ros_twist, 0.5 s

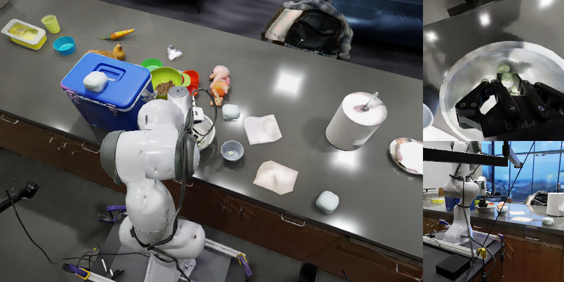R 459 122 30, 0 0 -100, 31 95 0, 33. Camera -138 -203 1141, 49 16 -86, 32 -95 0

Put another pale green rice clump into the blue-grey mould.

twist: {linear: {x: -0.001, y: -0.001, z: 0.023}, angular: {x: 0.00, y: 0.00, z: 0.00}}
gripper: {position: 0.025}
